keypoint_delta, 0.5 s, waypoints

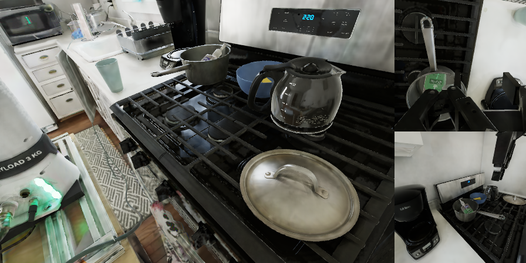R -176 7 680, -7 99 13, -70 -15 69, 55. Camera 367, -8 62 78, 99 13 0

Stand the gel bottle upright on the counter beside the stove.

R669595603482493455507510467
